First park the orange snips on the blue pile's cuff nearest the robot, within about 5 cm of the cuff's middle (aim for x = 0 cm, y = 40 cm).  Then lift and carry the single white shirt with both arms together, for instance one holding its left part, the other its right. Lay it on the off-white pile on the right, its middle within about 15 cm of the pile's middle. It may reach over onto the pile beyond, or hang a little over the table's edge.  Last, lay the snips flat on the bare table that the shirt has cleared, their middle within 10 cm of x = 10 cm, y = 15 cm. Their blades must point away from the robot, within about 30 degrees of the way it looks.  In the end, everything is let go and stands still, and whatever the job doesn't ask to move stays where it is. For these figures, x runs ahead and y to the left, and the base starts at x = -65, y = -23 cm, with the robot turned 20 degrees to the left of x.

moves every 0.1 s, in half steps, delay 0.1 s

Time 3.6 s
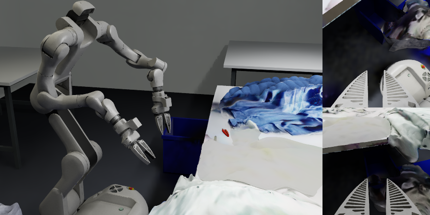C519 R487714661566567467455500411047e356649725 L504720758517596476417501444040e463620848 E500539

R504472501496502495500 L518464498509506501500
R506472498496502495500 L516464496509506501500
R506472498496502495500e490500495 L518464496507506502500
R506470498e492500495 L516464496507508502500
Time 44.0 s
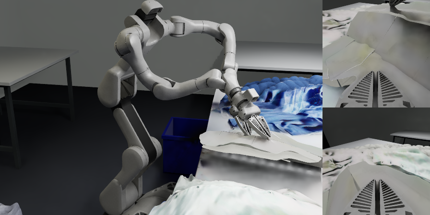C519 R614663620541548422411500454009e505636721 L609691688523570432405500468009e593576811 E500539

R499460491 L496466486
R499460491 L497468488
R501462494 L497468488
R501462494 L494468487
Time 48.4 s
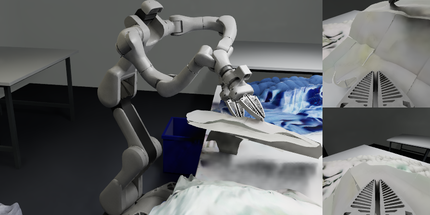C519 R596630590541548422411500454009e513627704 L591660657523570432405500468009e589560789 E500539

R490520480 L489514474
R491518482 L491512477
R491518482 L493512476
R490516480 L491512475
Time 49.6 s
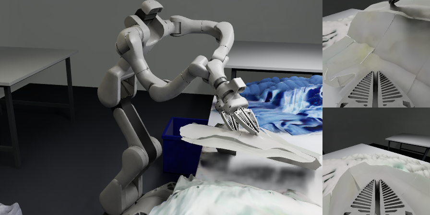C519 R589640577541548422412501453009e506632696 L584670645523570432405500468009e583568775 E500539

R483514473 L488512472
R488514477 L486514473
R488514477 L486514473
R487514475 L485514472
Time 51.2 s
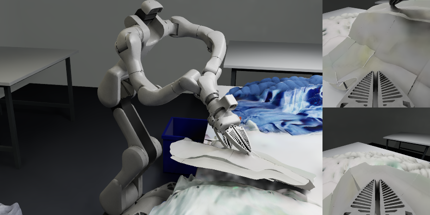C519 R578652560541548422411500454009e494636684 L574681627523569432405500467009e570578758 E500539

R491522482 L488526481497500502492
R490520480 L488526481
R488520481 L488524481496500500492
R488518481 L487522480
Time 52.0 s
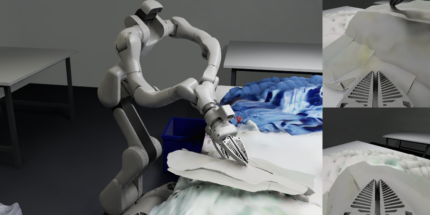C519 R575660554541548423412501453009e490637682 L571690621522568430405497468009e563585753 E500539

R491526485493500504491 L493520493494500501492
R494528490493498504491 L496520493495500503492
R495526489493498504491 L495518491493500504492
R495526489493500504491 L496520493492502502492
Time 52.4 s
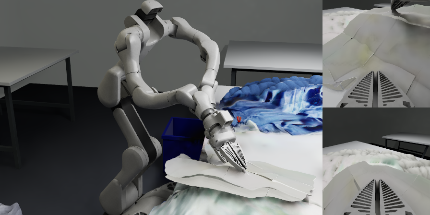C519 R573665551541546421411499454009e488638682 L570694620521565427406494467009e562590753 E500539

R498526489495498503491 L496520493494502501492
R500524493495498503491 L496516493494500501492
R498522492493498504491 L497510495494500501492e501526509
R499522494493498504491 L497504495495500503492e505522511
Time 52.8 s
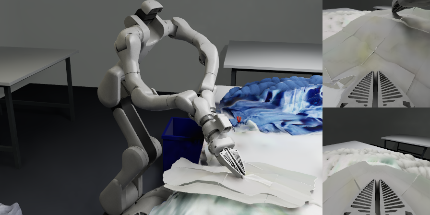C519 R572669548540544419411496454009e486639682 L569697619520563425406492468009e561594753 E500539

R499520494493498504491 L497508499
R500518496493498504491 L498508501497500502492
R500516496493498504491 L497506499
R500514496493498504491 L497504499496500500492
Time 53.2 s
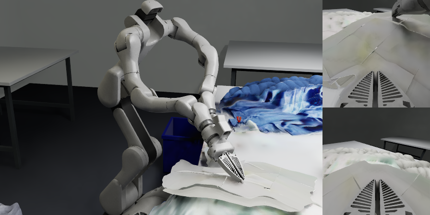C519 R571673547539542418411493454009e485639682 L569698619519561423406489468009e561597755 E500539

R500512496495498503491
R500512496495498503491 L499502498497502502492
R500510496495498503491 L499502498
R501508497495500503491
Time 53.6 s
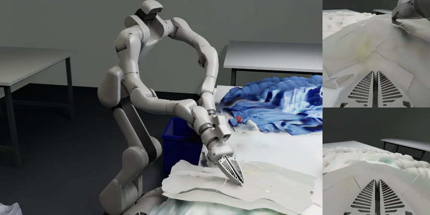C519 R571675545539541417412491454009e485640682 L569698619519560422406488468009e561598755 E500539

R502504496495500503491 L499502498497500502492
R502502496495498503491
R503500498495498503491 L500504500
R503500498494498501492
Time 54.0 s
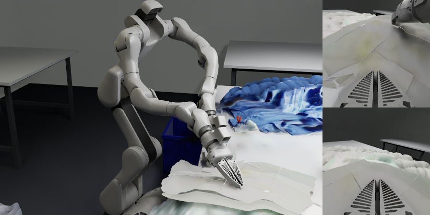C519 R570677545538540417412489455009e485640682 L569699618518559421406487469009e562599755 E500539

R503500498
R503500498 L500504500498500501493
R503500498 Le504512507
R503500498495498503492
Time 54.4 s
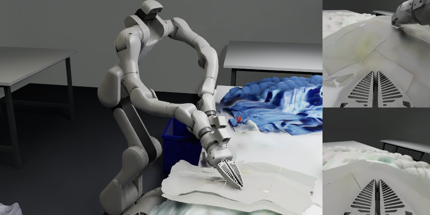C519 R570678544538539416412489455009e485640682 L569699618518558421406487469009e562599756 E500539

R503502498495498503492 L499506503
R503502498 L501504502498500501492
R504500500
R504500500
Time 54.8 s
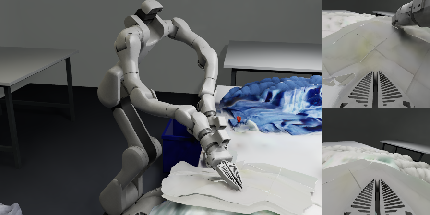C519 R569679544538538416412488455009e485640682 L569699618518558421406486469009e562600756 E500539

R504500500495498503492
R505500497495498503492 L500500500
R503500498
R504496500
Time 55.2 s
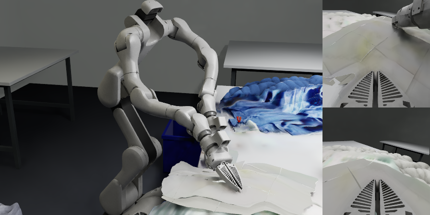C519 R569680543538537415412487455009e485640682 L569699619518558420406486469009e562601757 E500539

R506494501
R506496501
R506496501
R504496500
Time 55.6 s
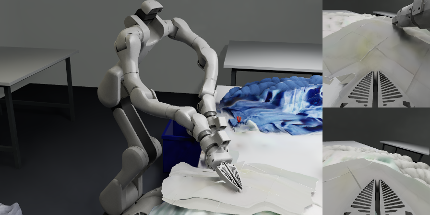C519 R569680543538537415412486455009e485640682 L569699619518558420406486469009e562601757 E500539

R504498500
R503498501
R503498501
R503498501
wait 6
R503500501500500500538 L499500498498500501539
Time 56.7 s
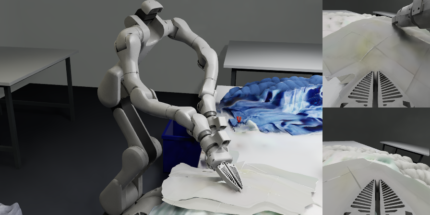C519 R569680543538537415412485455009e485640682 L569699619518558420406486469009e562601757 E500539

R503500501500500500538 L499500498498500501539
R500502500500500500529 L502500499499500498530
R498506501501500502506 L506500501499500498506
R499506503 L504500500
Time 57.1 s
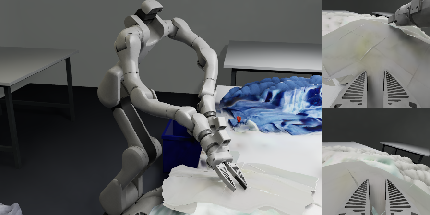C519 R570679543538536415412485455044e485640682 L568699618517557420406485469045e562601757 E500539

R498504501
hold
R498490504 L500488504
R496478505 L500478507
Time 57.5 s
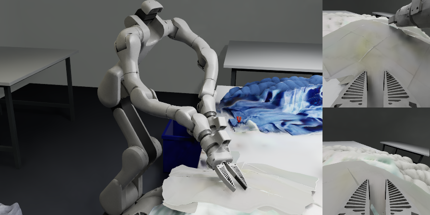C519 R570679543538536415412485454044e485640682 L569699618517557420406485469045e562601757 E500539

R494472506 L501470506
R491474505 L503466505
R488478503 L501470506
R488478503 L501472509
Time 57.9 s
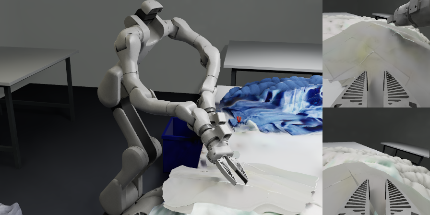C519 R570674545538537415413484454044e484641682 L568695620517557419406486470045e566599759 E500539

R489476505 L501472509
R490472504 L501470509
R489472505 L501470509
R490476504 L500474507
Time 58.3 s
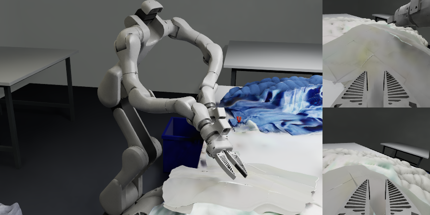C519 R570668546538537415413484454044e482641683 L568688621517557419406486470045e570595761 E500539

R491488501 L500486504
R492498498 L501496502
R491502496
R493502497
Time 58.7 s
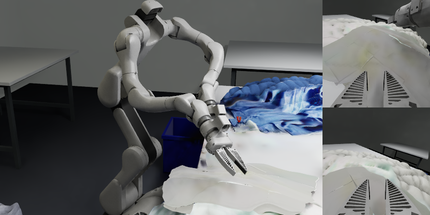C519 R569665547538537415413484454044e482641682 L568686622517557419406486470045e572594762 E500539

R493502497
R494502499
R497502499
hold
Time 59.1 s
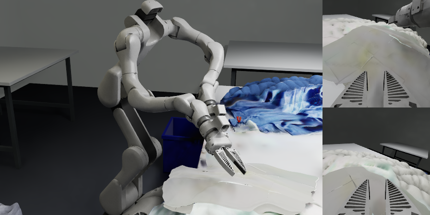C519 R568665547538537415412485454044e482641682 L568686622517557420406486470045e572593763 E500539

hold
L506500506501502497500e507494503
L521502522505512490500e520480513
L546508552512526478500e537458529
L578514588522534470500e553436547
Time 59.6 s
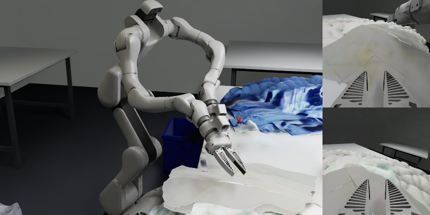C519 R568666547538537415412485454044e482641682 L570687625515559420404491475045e574590765 E500539

L611522631529538468500e560416564
L637526681538538467500e560398583
L660522733547534469500e555386600
L665506774554524476500e544380616
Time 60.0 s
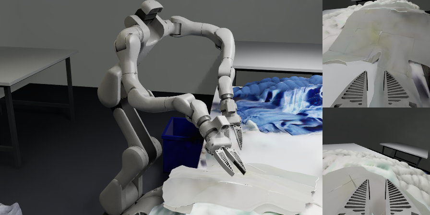C519 R568666547538537415412485454044e482641683 L589695656508574433401514504045e585575778 E500539

L652488803556514484500e529384630
L592480683531506493500e512430584
L568472686529500498500e501436586
L548472750541500505500e494430609
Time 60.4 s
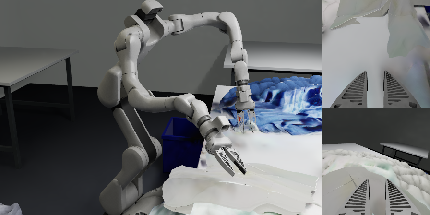C519 R568666547538537415412485454044e482641683 L612695706509591459404518519045e590556799 E500539

L540458778543492509500e486430629
L510450727532488510500e477446618
L488458677524490511500e475462600
L479468621515492509500e478476575
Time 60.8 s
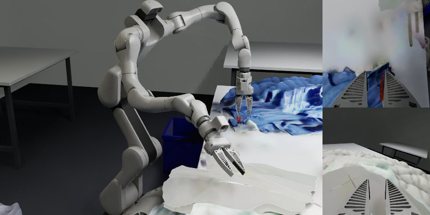C519 R567666546537537415412485455044e481641683 L615691751503599484402506520045e588546817 E500539

L486478568508494505500e485486547
L495488526e494494520
L501496506
hold
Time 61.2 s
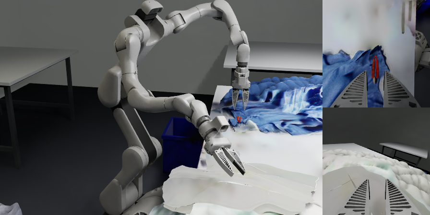C519 R568666546538537415412485455044e481641683 L612686767499600491401501516045e585543827 E500539

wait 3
L502514503
L500524504
L502530503
L503528501
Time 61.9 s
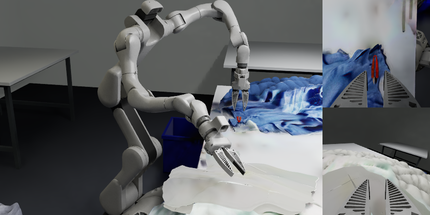C519 R568666546538537415412485455044e481641683 L612689768499600492401501516045e586544827 E500539

L503526501
L503524501
L503518498
L503516498
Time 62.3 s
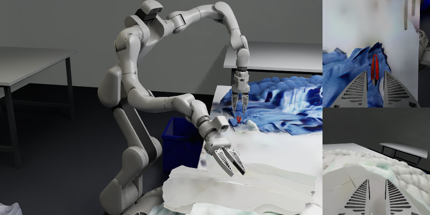C519 R568666546538537415412485455044e481641683 L612693769499600492401500516045e587547826 E500539

L502516496
L502516496
L502514496
L502512496
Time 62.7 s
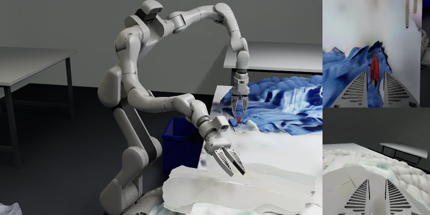C519 R568666546538537415412485455044e481641683 L612696769499600492401500516045e588548825 E500539

L502510496
L502510496
L504510495
L504508495500498500500
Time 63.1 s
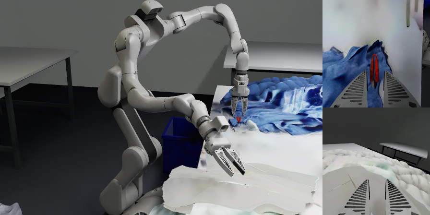C519 R568666546538537415412485455044e481641683 L612698769499600492401500516045e588549825 E500539

L504506495
L501508497
L499508498
L501506497
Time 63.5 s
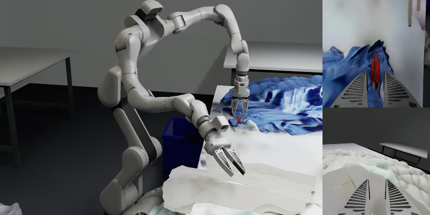C519 R568666546538537415412485455044e481641683 L613700769499600492401500515045e589550824 E500539

L501504497
L500506496
L500506496
L500506496
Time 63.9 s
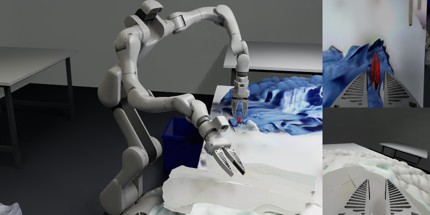C519 R568666546538537415412485455044e481641683 L613701770499600493401500515045e589551823 E500539

L501506494
L501506494
L501506494
L501506494
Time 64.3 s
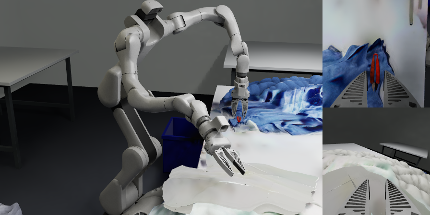C519 R568666546538537415412485455044e481641683 L613702770499600493401500515045e589551823 E500539

L501502494
L501500494
L501500494
L501500494
L500500496
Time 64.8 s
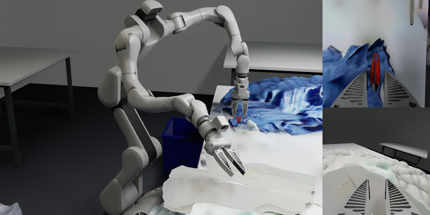C519 R568666546538537415412485455044e481641683 L613702769499600492401500515045e589552823 E500539

hold
hold
hold
L500500500498500501467
L500500500500500500467
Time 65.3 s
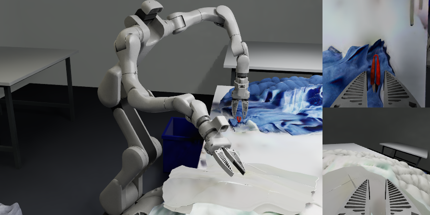C519 R568666546538537415412485455044e481641683 L613702769499600492401500515037e589552823 E500539

L498500501500500500483
L499500503500500500492
L499500503500500500492
L499500503500500500492
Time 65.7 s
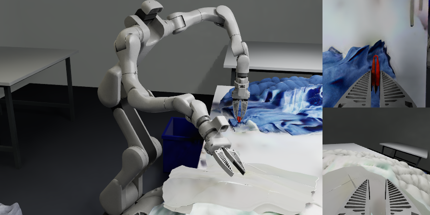C519 R568666546538537415412485455044e481641683 L613702768499600491401500515022e589552823 E500539

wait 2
L500488500
L500476500
L503470501
L503468501
L503468501
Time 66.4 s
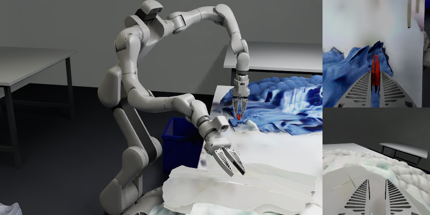C519 R568666546538537415412485455044e481641683 L613698769499600491401500515022e588549825 E500539

L503468501
L503468501
L503468501
L503480501
